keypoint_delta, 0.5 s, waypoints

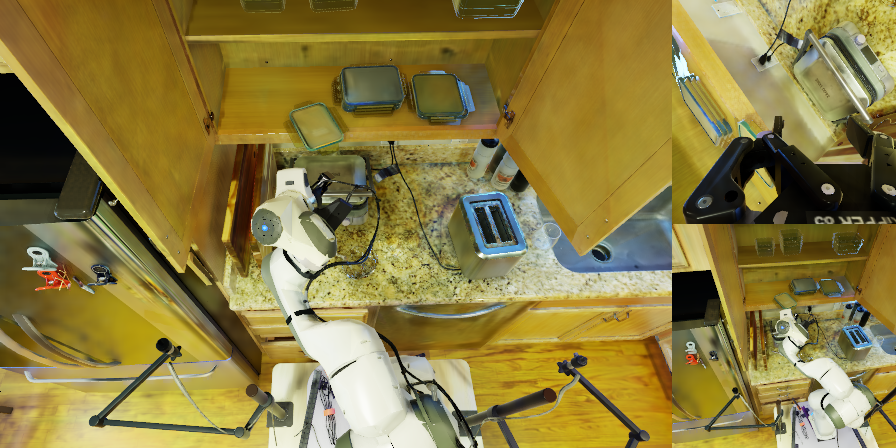R -36 895 630, 29 65 71, -57 71 -41, 60. Camera 1414, 0 86 51, 100 0 0

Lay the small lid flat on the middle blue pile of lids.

R493497555414415545501434565
